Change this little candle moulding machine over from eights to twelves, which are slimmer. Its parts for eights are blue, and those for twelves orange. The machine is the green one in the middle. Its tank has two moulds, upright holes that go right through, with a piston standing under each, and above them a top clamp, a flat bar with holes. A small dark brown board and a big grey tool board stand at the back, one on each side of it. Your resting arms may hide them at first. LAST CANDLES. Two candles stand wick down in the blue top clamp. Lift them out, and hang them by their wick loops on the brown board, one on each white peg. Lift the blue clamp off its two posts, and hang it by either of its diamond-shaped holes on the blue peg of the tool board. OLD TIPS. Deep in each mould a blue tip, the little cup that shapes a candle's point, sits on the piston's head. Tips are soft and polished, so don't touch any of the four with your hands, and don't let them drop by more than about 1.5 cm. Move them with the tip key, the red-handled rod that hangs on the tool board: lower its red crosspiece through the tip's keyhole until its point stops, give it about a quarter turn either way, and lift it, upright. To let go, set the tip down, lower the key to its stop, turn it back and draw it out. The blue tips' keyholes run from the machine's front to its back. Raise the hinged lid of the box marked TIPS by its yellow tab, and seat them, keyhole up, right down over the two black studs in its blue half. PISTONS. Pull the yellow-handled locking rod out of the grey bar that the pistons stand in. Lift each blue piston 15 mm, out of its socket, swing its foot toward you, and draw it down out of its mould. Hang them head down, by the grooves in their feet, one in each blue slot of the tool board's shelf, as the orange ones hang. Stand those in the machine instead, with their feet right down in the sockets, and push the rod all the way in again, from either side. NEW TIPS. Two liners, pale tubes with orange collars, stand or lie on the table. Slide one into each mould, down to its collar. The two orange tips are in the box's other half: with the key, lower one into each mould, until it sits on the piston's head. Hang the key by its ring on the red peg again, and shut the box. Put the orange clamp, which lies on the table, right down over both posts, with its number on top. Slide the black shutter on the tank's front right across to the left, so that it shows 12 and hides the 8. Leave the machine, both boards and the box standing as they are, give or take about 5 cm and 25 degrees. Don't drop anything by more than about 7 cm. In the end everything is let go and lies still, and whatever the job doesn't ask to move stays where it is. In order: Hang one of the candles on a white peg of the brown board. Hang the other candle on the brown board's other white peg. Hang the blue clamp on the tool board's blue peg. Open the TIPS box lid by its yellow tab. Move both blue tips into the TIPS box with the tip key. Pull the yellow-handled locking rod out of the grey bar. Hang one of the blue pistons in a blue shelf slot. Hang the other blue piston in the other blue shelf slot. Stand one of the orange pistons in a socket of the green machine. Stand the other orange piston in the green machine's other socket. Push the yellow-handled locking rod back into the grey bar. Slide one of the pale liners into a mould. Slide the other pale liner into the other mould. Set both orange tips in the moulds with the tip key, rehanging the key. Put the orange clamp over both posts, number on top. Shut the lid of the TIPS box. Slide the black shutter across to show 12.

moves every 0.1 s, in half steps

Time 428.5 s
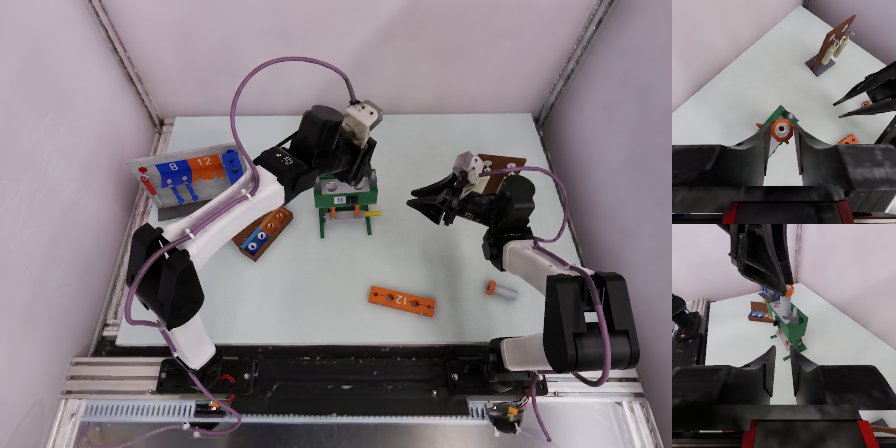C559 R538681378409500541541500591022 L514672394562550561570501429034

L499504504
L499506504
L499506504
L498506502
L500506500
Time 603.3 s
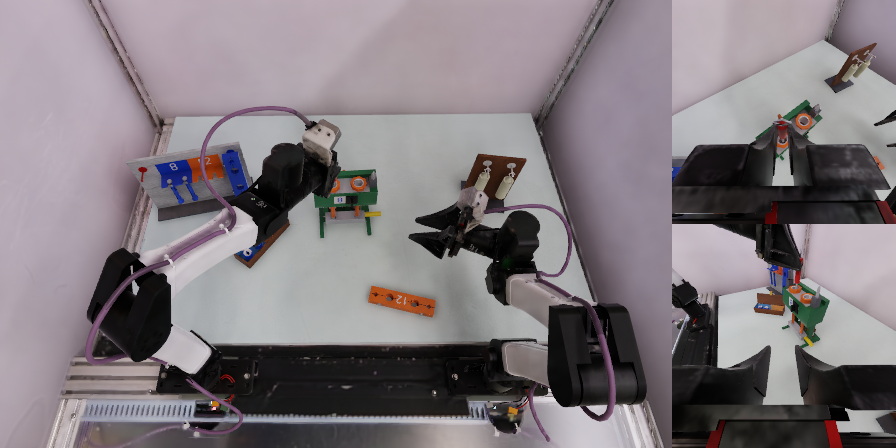C559 R540689364408500540540500592039 L499676395554528579582502443014

L485506494495470497490
L485506494495470497490
L485506496495468497490
L485506496495468497490
L485506496495468497490
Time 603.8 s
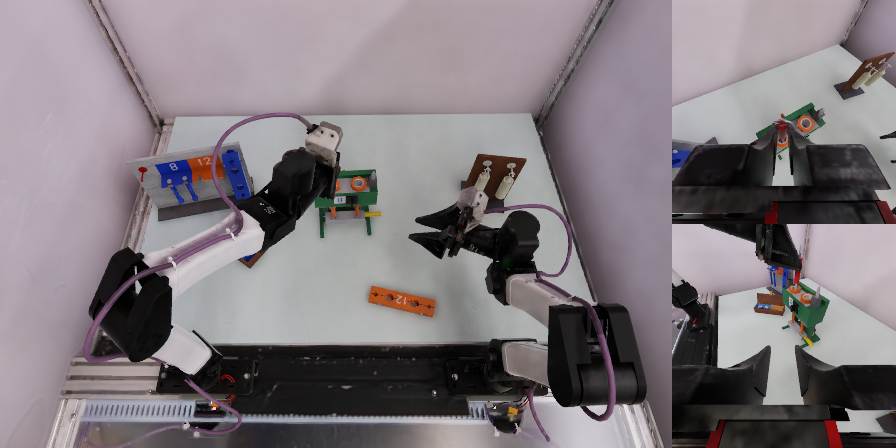C559 R540689364408500540540500592039 L499676395542527587590502456014

L485506496495470497490
L487508496495470497490
L488506498493470497490
L488506498494470499490
L489508496492470499490
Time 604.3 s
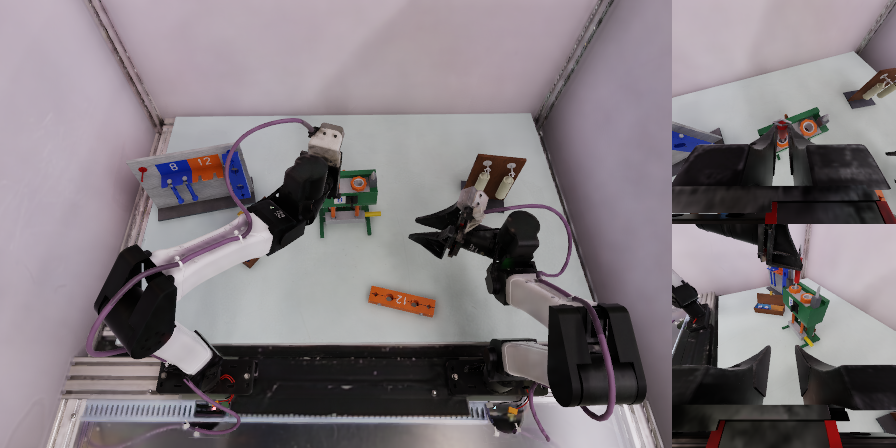C559 R540689364408500540540500592039 L498676395529526592595501470014

L489508496494472499490
L489508494493472497490
L489506494493474497490
L489508494493474497490
L491508493493476497490
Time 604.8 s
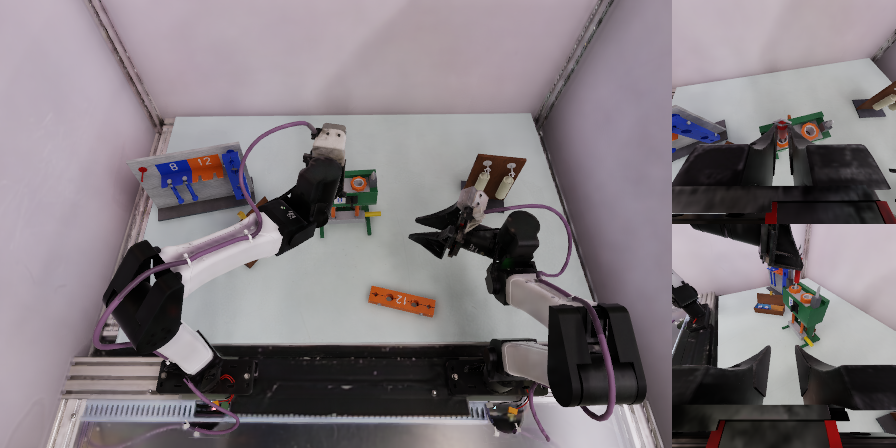C559 R540689364408500540540500592039 L497676396517526595598501482014

L491508493493476497490
L491508493493478497490
L493508493494478499490
L493508493494480499490
L493508493494482499490
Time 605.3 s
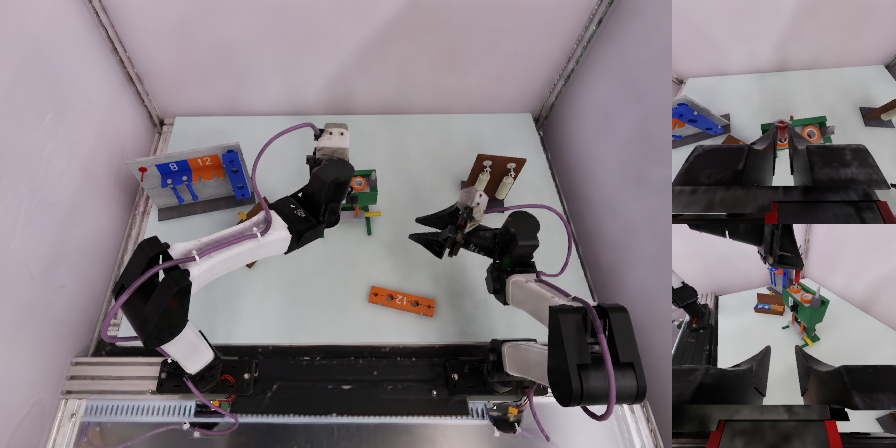C559 R540689364408500540540500592039 L497676396506526596600501494014

L493508493493482497490
L493508493493482497490
L493508491494484499490
L495508491496484499490
L495508491496486499490
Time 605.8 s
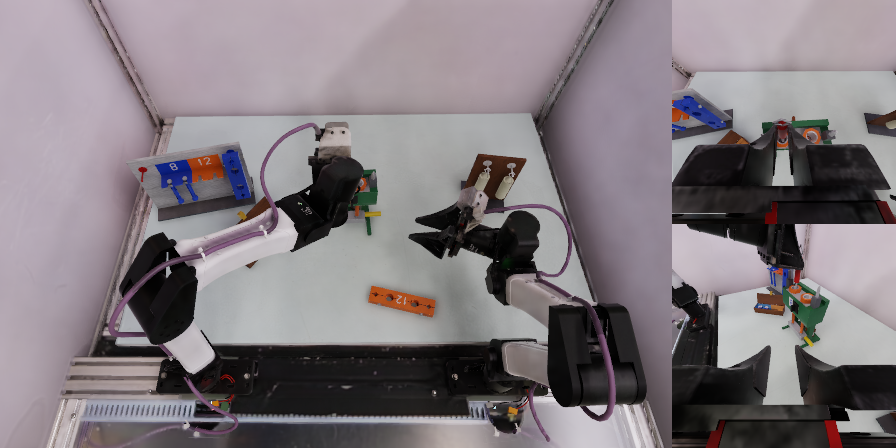C559 R540689364408500540540500592039 L497676396498526596600500502014

L495508491496486499490
L495508491496488499490
L495508493496490499490
L495508493494490499490
L497508492494492499490
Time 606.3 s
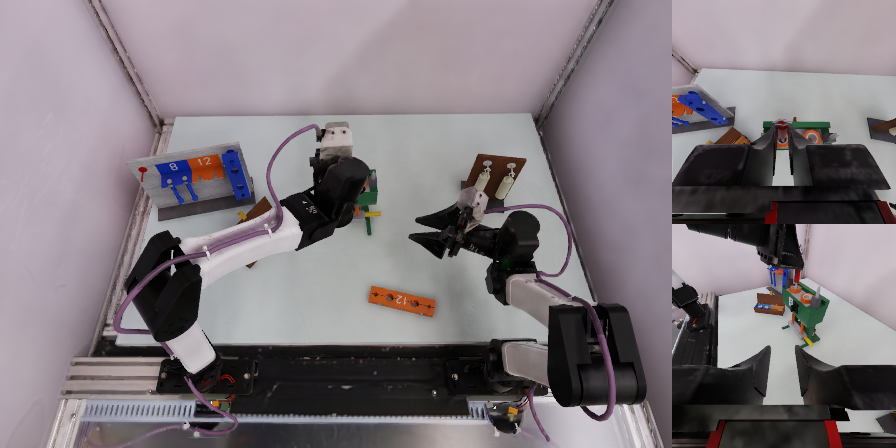C559 R540689364408500540540500592039 L496676396493526596600500508014

L497508492494492499490
L497508490496492499490
L497508490496494501490
L499506492
L499506494
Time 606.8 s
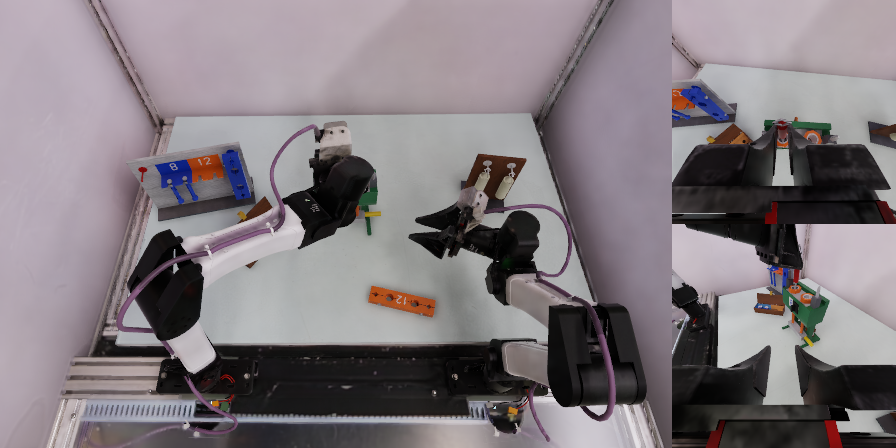C559 R540689364408500540540500592039 L496676395488527596599498513014

L501506496
L501506496
L501506496
L503506495
L501504496
L501504496
L501504496
L501504496
L502504498
L502504498
L502504498
L502504498
hold
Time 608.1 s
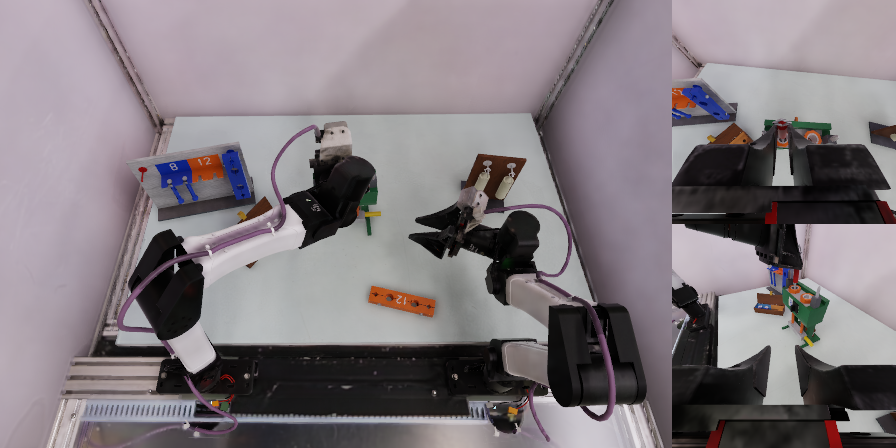C559 R540689364408500540540500592039 L496676395488527595599498513014

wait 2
L500502498
hold
L500500498
L498498498
L498498498
L498496498
L498494498
L498492498
L498490498
L498488500
L498486500
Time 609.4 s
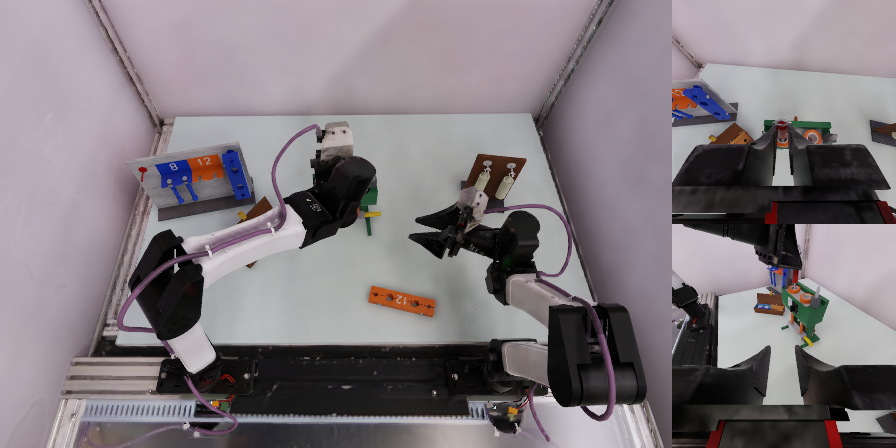C559 R540689364408500540540500592039 L496676395488528595599500512014

L498482502
L496480503
L497478505
L497476505
L497474505503498495490
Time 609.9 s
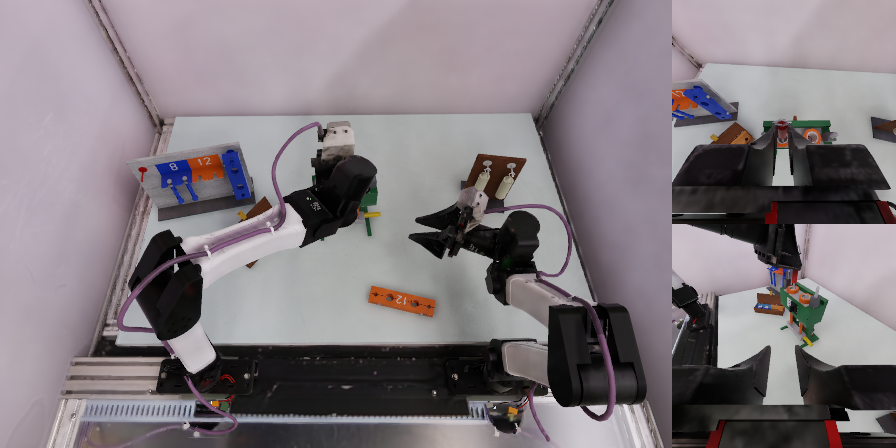C559 R540689364408500540540500592039 L496676394489530595599502511014

L495474507505496495490
L495474507505496493490
L495474507507496493490
L495474509507496493490
L495474509507496493490
L495474507507496493490
L495476507505496495490
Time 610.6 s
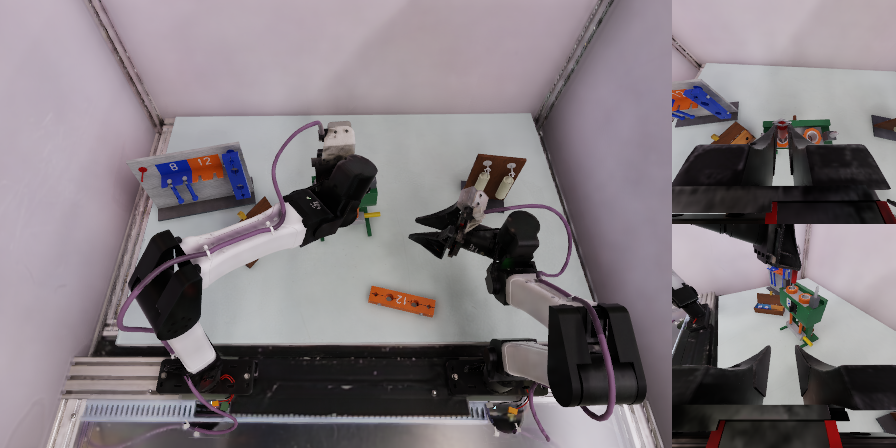C559 R540689364408500540540500592039 L496676394489530595599502510014

L495476507505496495490
L497478507505496493490
L497478507507496493490
L497478509507496493490
L497478509507496493490
L497478507507496493490
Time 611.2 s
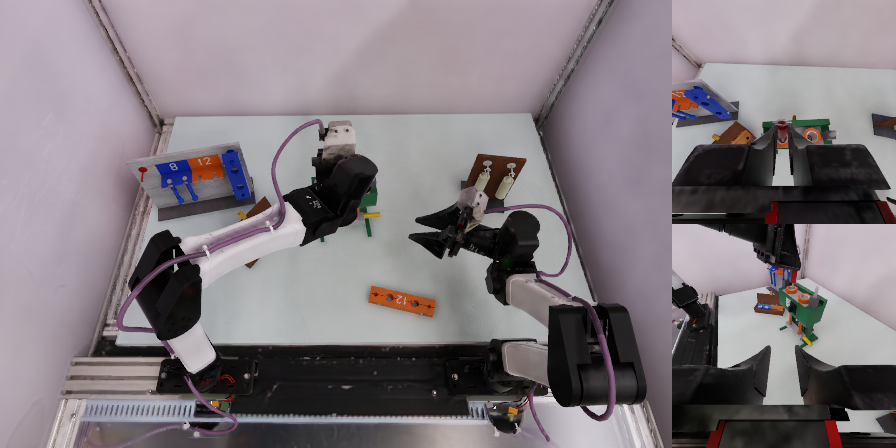C559 R540689364408500540540500592039 L496675394490531594599503510014

L499480506507496493490
L499482504507496493490
L499482504507496493490
L499482504507498495490
L501484504505498495490
L500486502505498495490
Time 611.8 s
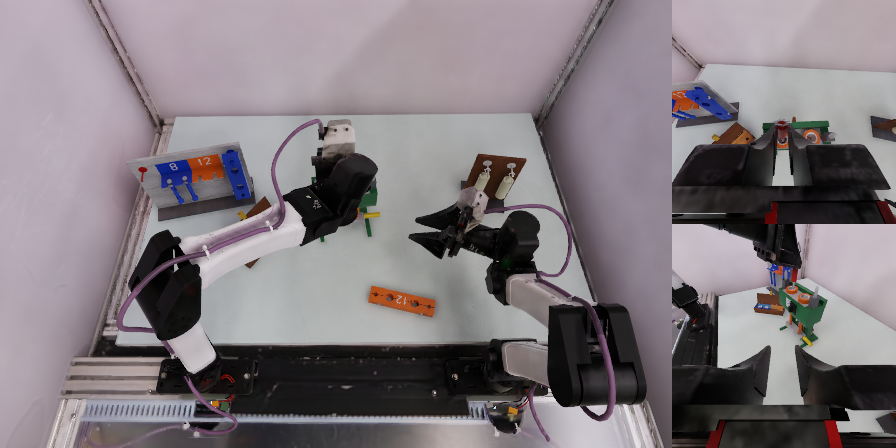C559 R540689364408500540540500592039 L496675394489530595599502511014

L502488502503498495490
L500488502
L500490502
L500490502
L502490502
L502490502
L502490502
L500492502
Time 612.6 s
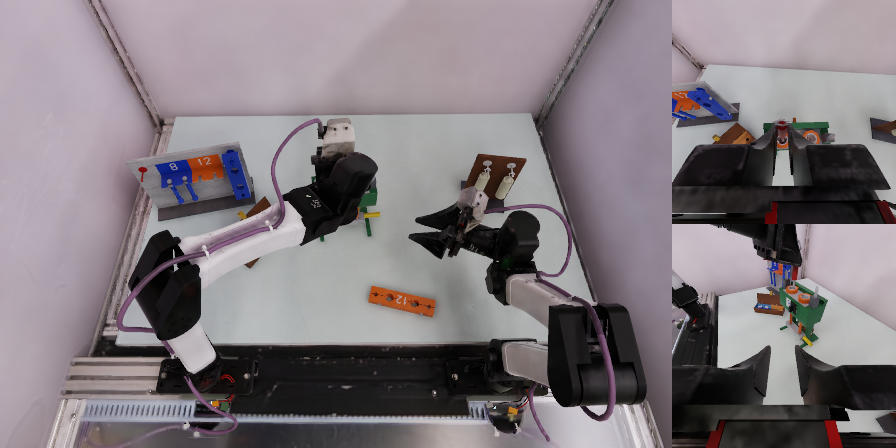C559 R540689364408500540540500592039 L496674394489529595599502511014

L502496502
hold
hold
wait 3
R495524481497496490524 L502500500
R490546459493492481524 L502498500
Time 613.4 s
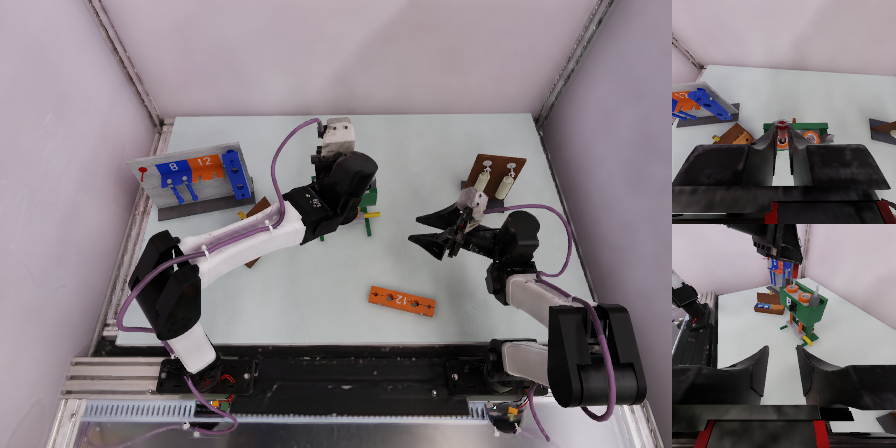C559 R540689363408501540540500592053 L496673394488529595599501512014

R488560447490490475518 L502496500
R484576436487488470500 L500496500
R486596431483488466500 L500494498
R488602435479490465500 L500494498
R490606431478490463500 L500492498502502498490
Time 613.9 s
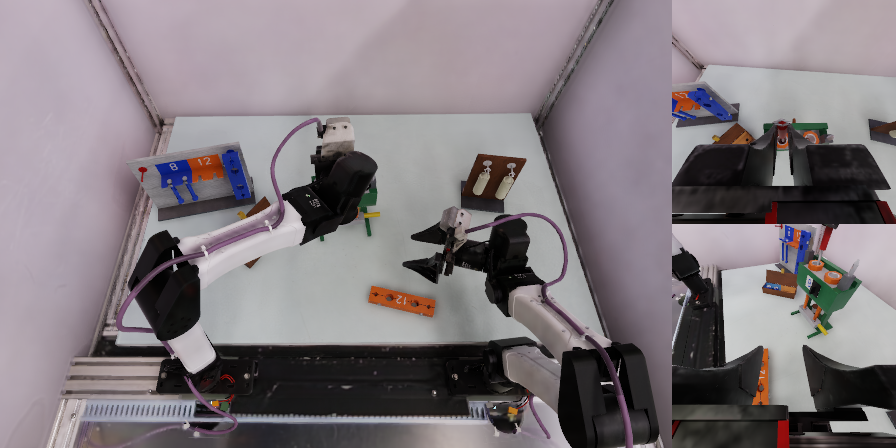C559 R537697354407515534534496594062 L496673394488529595599501512014

R491606429480490463500 L500492498
R494600430482490464500 L497500496
R496604436485492466500 L500500498
R500606443485494468500 L500498498
R502586459490496475500
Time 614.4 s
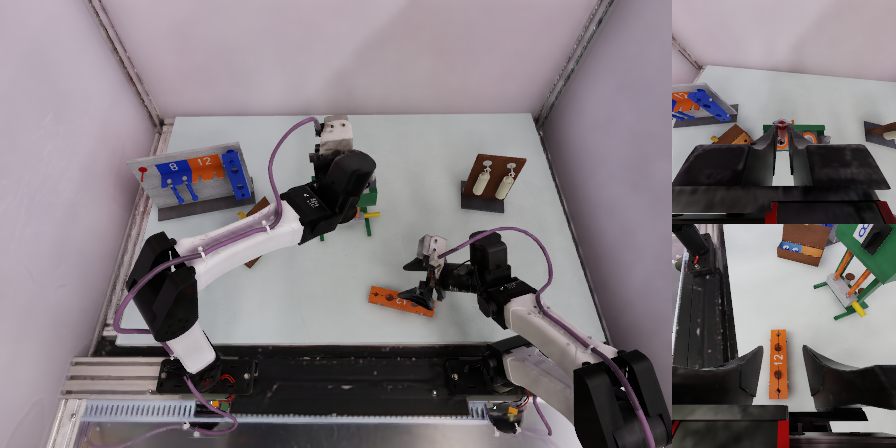C559 R534713342410536524526499597062 L496671394489528595599498512014

R505580477493498483500 L500494498
R505576493499500490500 L500492498497502505490
R504558497 L500486498497502505490
R500534500 L500482498497502505490
R497500507510498502500 L500482498497502505490
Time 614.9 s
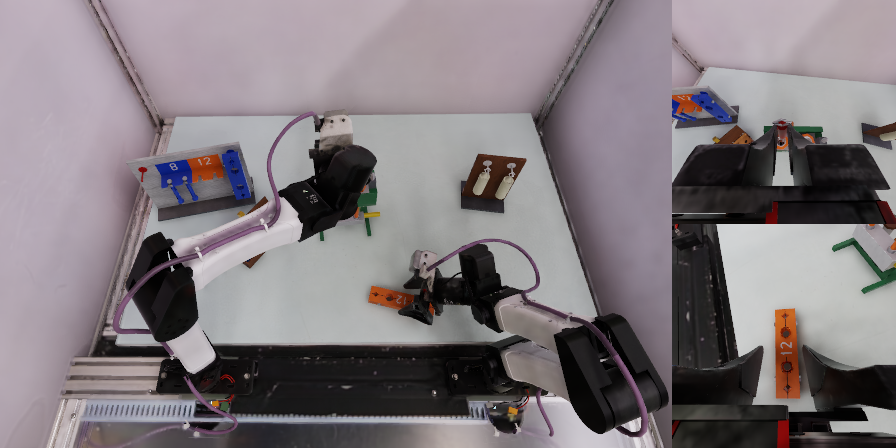C559 R535726339413545522527505596062 L496668395489527596599498512014

R494486511515498504500 L499482496495502507490
R494492503510498502500 L499482496495504507490
R496496501508498501500 L499484496495504507490
L499488496493504507490
L497496492490504512490
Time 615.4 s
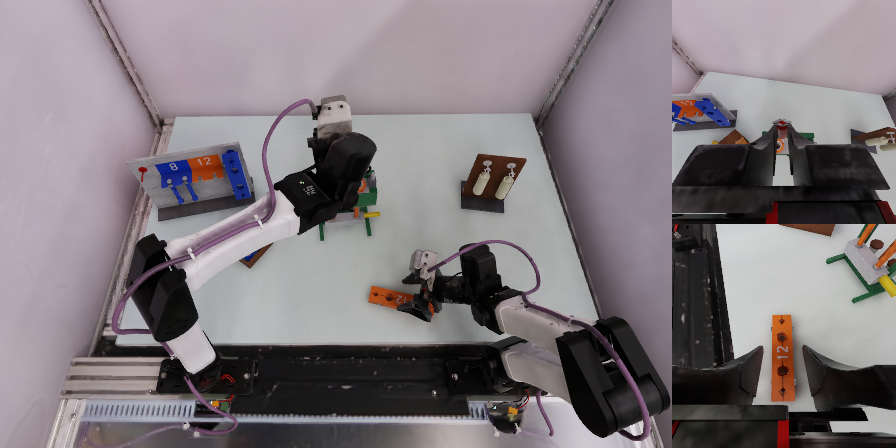C559 R534725340412542524526500597062 L497658396490524597599492513013

R500502498 L494490487488504516490
R502502498 L491484483485504520490
R500502498 L477480481483504523490
L461480480483502525490
L435510482482502527490
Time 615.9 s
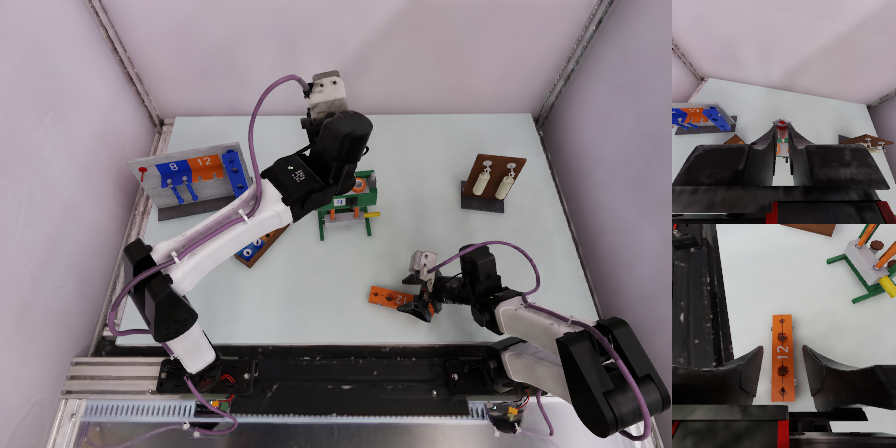C559 R534725340413542524526499597062 L496645395490521597598487513014

L412532481480502527490
L395544485482502527490
L419558488480504529490
L432574490478508530490
L441586495478510530490
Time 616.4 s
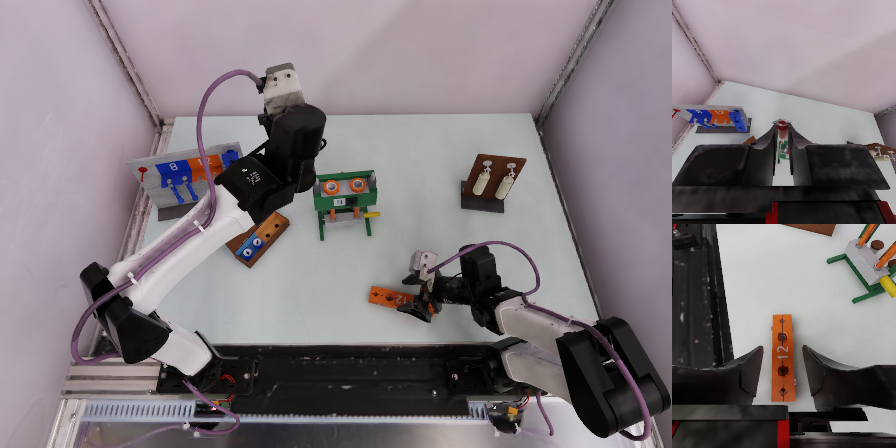C559 R534725340413542524526499597062 L479640393486520597598486517014

L427600497478510530490
L439586497480508527490
L445578496483510523490
L449582496485512520490
L435606498481510523490
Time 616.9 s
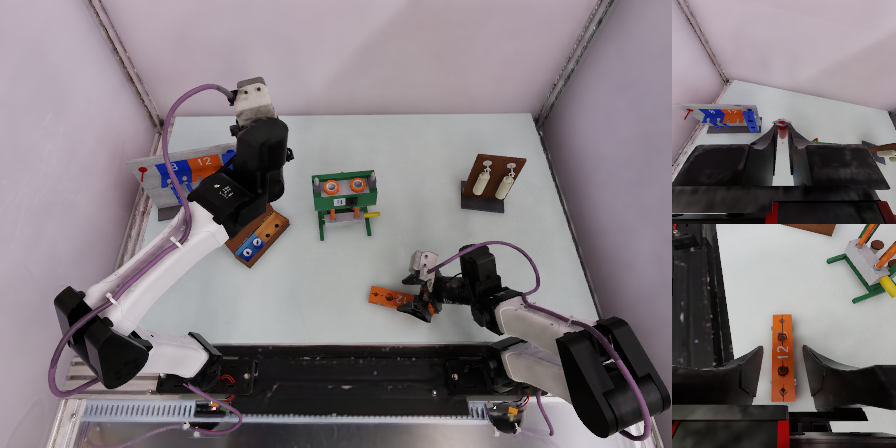C559 R534725340413542524526499597062 L467645392485520597598489518014

L449598500481508523490
L453590499483510521490
L455592499485512520490
L439606497481512521490
L449594500481510521490
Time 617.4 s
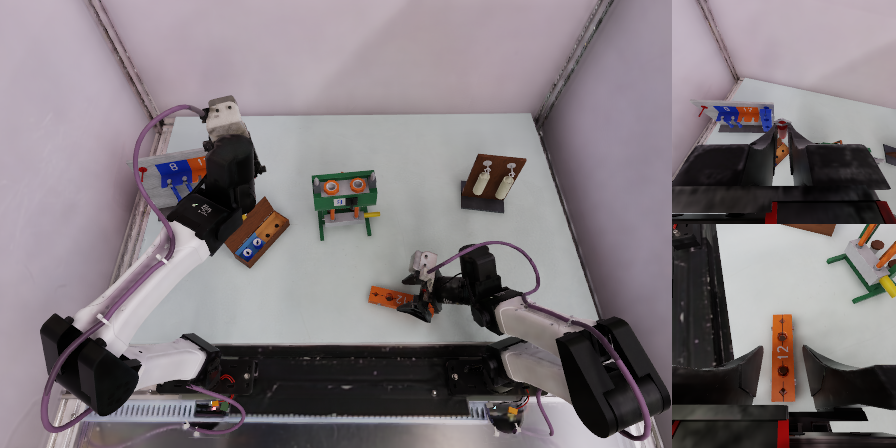C559 R534725340413542524526499597062 L450655392480520596597491522014

L456588501483512519490
L458594500482514517490
L443610496480514517490
L453600497480512517490
L457594498482514517490
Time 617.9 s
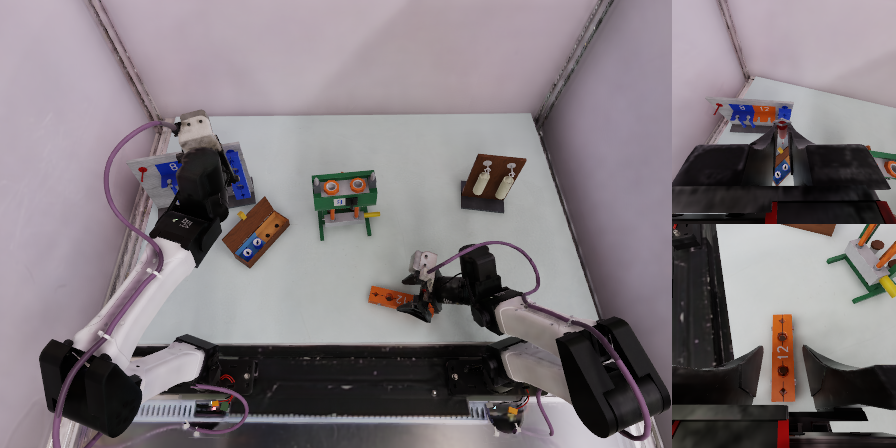C559 R534725340413542524526499597062 L437661391478519596597492524014

L460594500482516515490
L445606498480514515490
L457596496480512515490
L463594495482516513490
L461594498484518513490
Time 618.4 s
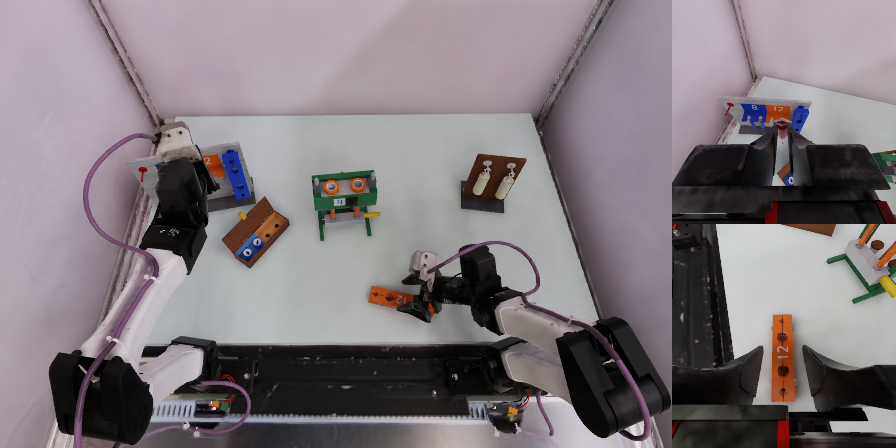C559 R534725340413542524526499597062 L427667392476518595597494525014

L447606496481516511490
L457596494481514511490
L467594497481518511490
L465596499483520509490
L449608498481518509490
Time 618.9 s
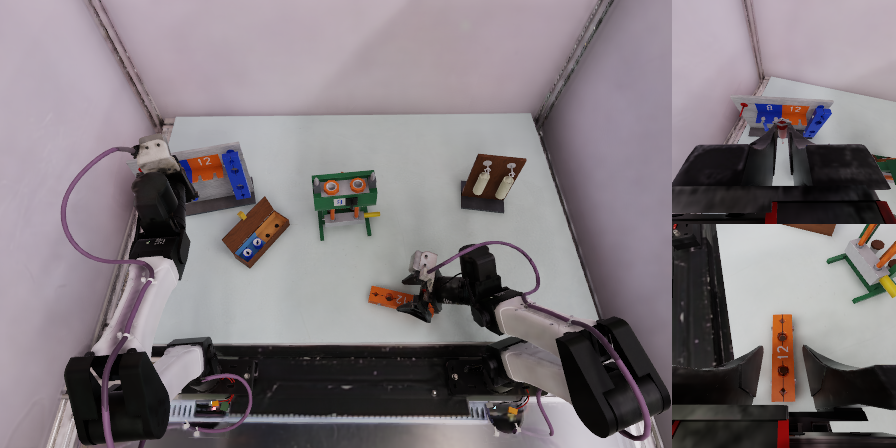C559 R534725340413542523526499597062 L413674391475516596596495526014

L461606496479514507490
L467608499479516507490
L469606499481518505490
L451612497481518505490
L460608492479514505490
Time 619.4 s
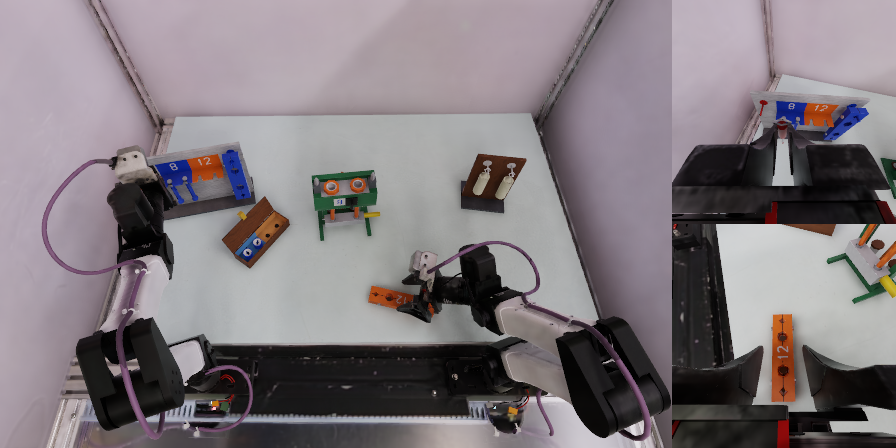C559 R534725340413542523526499597062 L398682391472516595596497529014

L467604495480518503490
L473600496482518503490
L465602497484518502490
L470602490482514501490
L488592504482516501490
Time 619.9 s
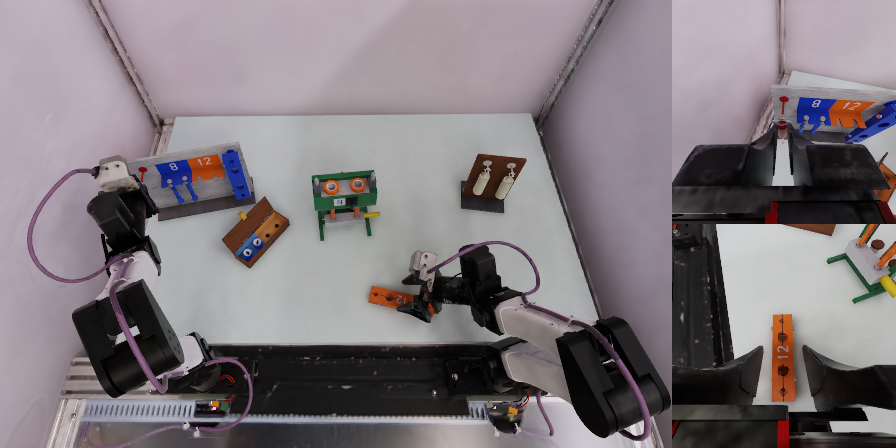C559 R534725340413542523526499597062 L387689392472517595596498529014

L504578514484518500490
L507574519484516500490
L506566513484514500490
L504550516486512502490
L504538516488512504490
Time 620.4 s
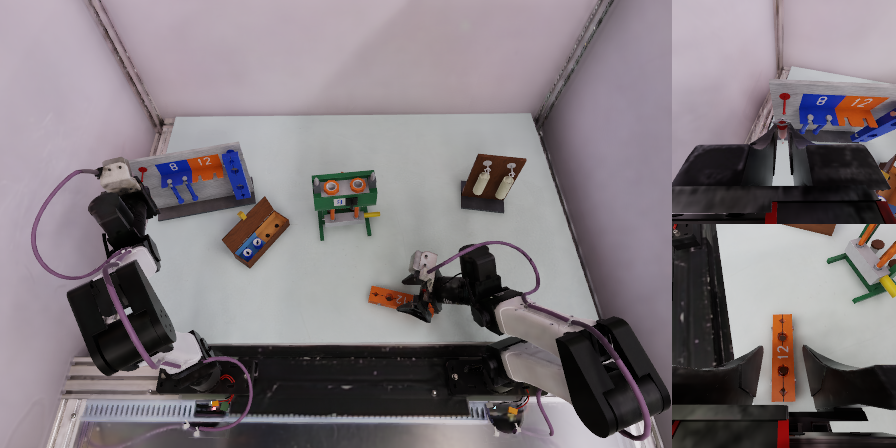C559 R534725340413542523526499597062 L387695394475519595596498526014

L505538518488512502490
L509548517486512500490
L511552517484512500490
L512552514484512500490
L511552508484510500490
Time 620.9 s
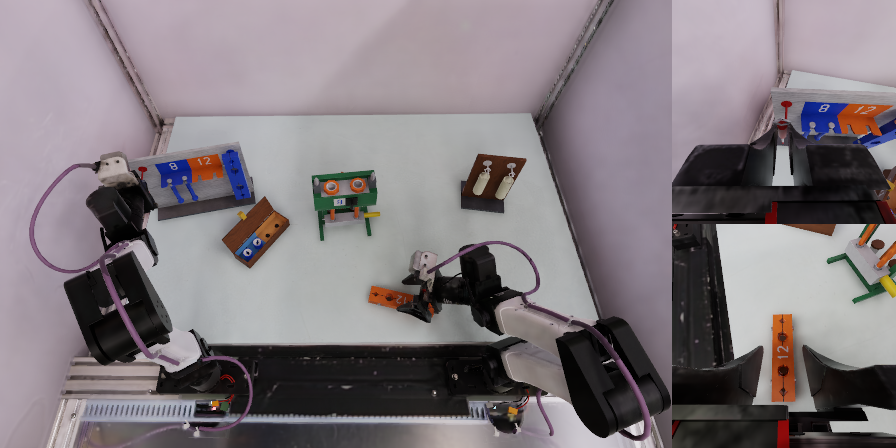C559 R534725340413542523526499597062 L385693398475517595597498526014

L511550504486510500490
L512550502486510500490
L512548502486510500490
L512548500484510500490
L512548500484510500490
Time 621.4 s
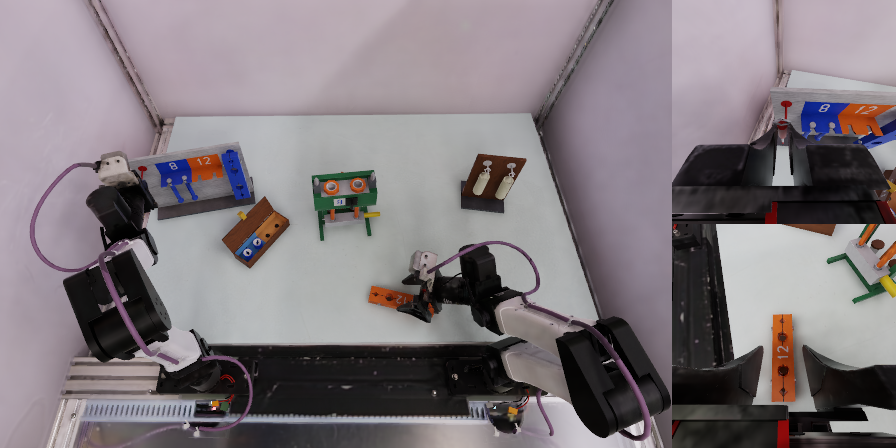C559 R534725340413542523526499597062 L385694398475517595597498525014

L512546500486508500490
L514536498488508500490
L514526498491506497490
L512516496493504497490
L508510497
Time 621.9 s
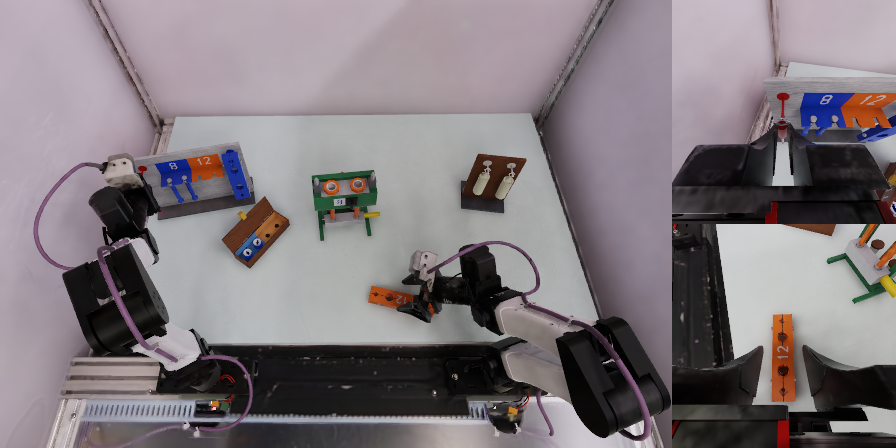C559 R534725340413542523526499597062 L386699399479522595598500522014

L503508495
L502504498
hold
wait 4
L496496503504502499490
L495494509504504501490
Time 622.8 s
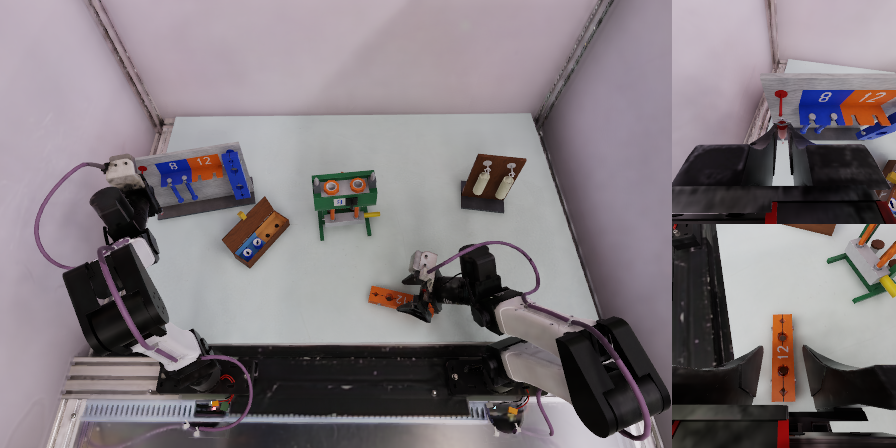C559 R534725340413542523526499597062 L386700399479524595598500521014

L496496515504504501490
L495498521
L492494526
L490484530509502503490
L491478534509502505490
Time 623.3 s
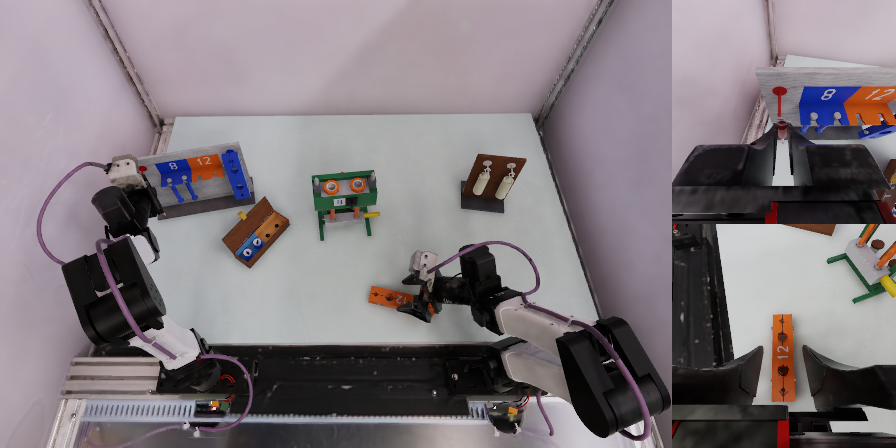C559 R534725340413542523526499597062 L386703400481526595598499520014

L491476534509500505490
L492478527509500505490
L489484524509500503490
L487488520509498503490
L487488518509498503490
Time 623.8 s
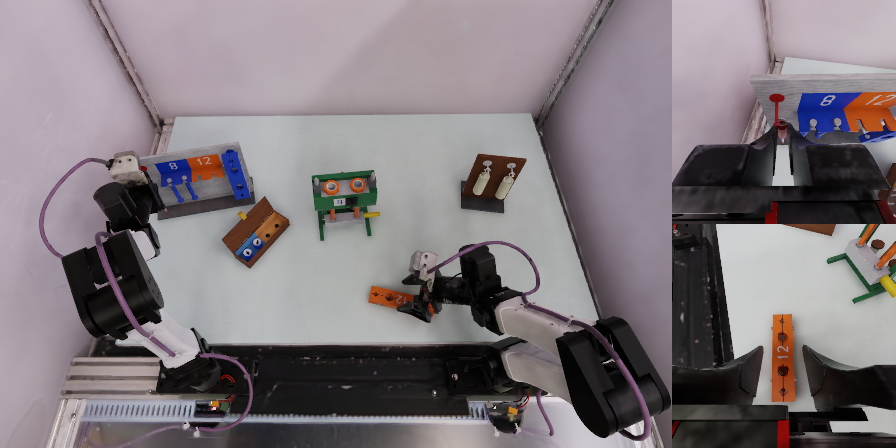C559 R534725340413542523526499597062 L387703403482525595598499519014

L488484516509498503490
L488478516509498505490
L490476514509498505490
L490478514509498503490
L490478514509498503490
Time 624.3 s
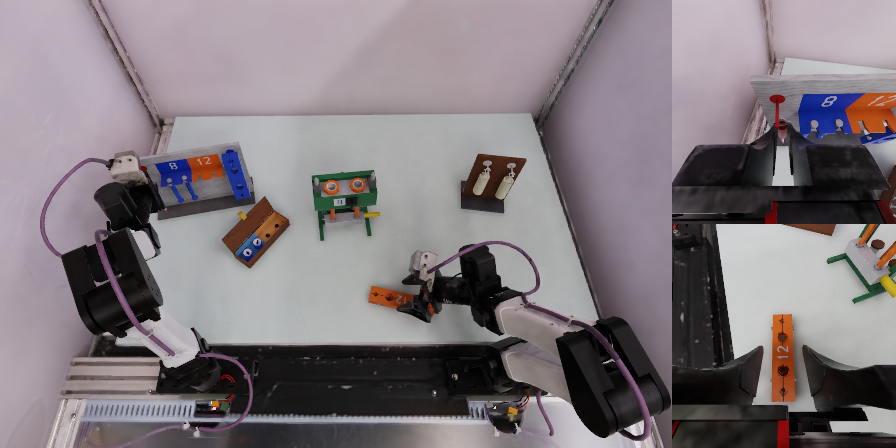C559 R534725340413542523526499597062 L386703404482524595598499519014

L490482512507498503490
L493488507
L494492503
L496492503
L496492503
L496492503
L498492502
L498492502
L496492503
L496492501
L496494501
L496494501
L496494501
L496494501
L500496498
L503498493
L504500489
L506504483
L509506478
